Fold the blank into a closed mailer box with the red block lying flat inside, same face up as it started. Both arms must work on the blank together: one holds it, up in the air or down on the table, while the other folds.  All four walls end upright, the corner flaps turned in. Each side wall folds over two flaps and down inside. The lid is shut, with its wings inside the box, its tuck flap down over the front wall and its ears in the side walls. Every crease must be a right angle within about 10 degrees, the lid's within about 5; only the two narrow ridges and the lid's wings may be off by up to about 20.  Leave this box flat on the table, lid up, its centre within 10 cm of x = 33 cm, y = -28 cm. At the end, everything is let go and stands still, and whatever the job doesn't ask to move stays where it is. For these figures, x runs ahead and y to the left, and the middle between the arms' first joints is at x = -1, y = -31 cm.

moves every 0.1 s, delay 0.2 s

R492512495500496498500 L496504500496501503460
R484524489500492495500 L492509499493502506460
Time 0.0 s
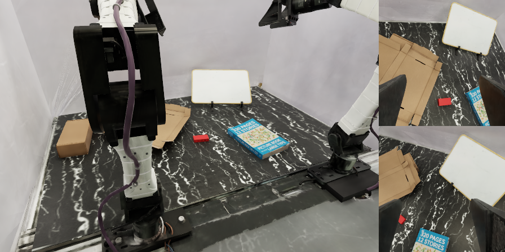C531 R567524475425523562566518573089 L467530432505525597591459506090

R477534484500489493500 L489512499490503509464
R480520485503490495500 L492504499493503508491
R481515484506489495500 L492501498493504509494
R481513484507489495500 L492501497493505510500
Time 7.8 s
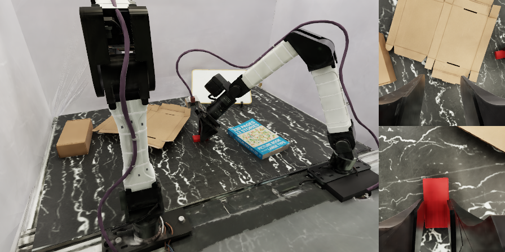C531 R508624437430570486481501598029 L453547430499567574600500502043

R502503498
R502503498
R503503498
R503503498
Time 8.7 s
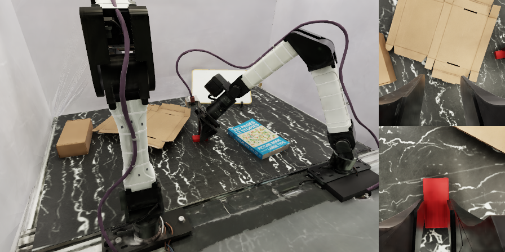C531 R507624437430570486482501598029 L453547430499567574600500502043

R503502498
R504494498
R506485497
R506466497
R506446497
R502427499
R494430505503499504490
R491424506504499506490
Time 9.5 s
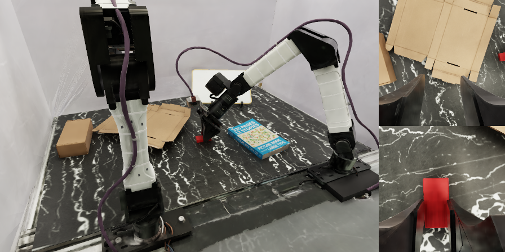C531 R511621434434573484482506598029 L453547430499567574600500502043

R495434504503499504490
R496437503
R483446509502503505490
R472456515503507508490
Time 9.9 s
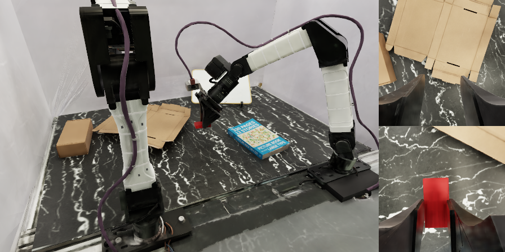C531 R509606435433573484482505598029 L453547430499567574600500502043

R463468519503511509490
R457479522503513509490
R452485525503515509490
R449483528503516511490
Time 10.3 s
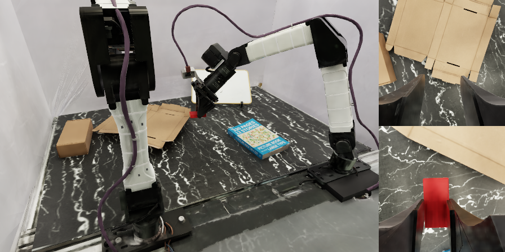C531 R503598438431571488487504599029 L453547430499567574600500502043

R448476531504516513490
R446472532505516514490
R446471533505517514490
R447472531505517514490
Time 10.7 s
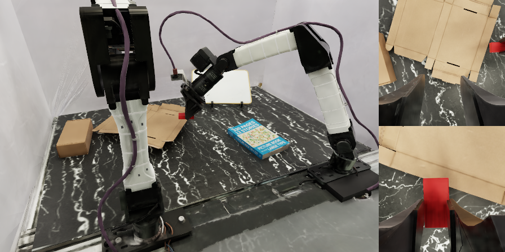C531 R492601442429570497500504600029 L453547430499567574600500502043

R448473530505517514490
R449473530505517514490
R449472531505516514490
R453471530505516513490
